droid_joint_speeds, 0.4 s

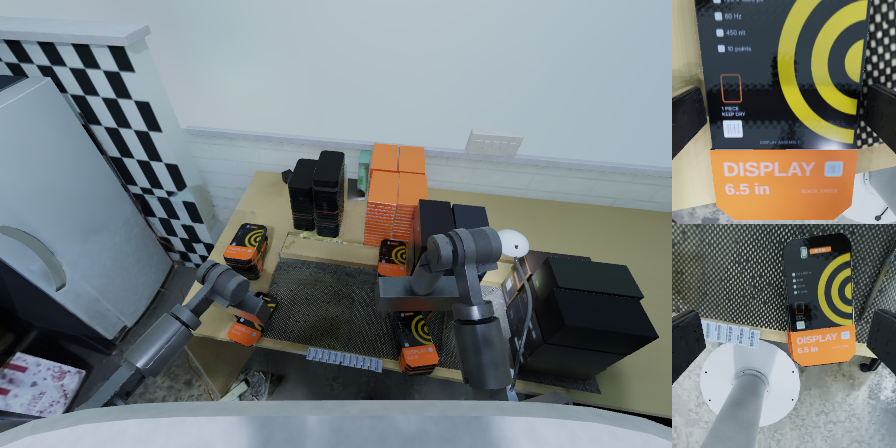R joints 124 -103 -98 -89 -9 116 9, 437 -167 190, 17 0 -99, 0 -100 0, 94. L joints -103 -96 121 -80 -1 84 -10, 512 254 18, 15 -8 -99, -37 -93 2, 94. Torso joints 371. Base. Camera 61 1 911, 69 0 -73, 0 -100 0

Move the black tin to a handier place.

[0.00, 0.00, 0.00, 0.00, 0.00, 0.00, 0.00, 0.00, 0.00, 0.04, 0.05, 0.00, -0.04, -0.02, -0.04, 0.00, 0.000, 0.000, 0.000, 0.000]
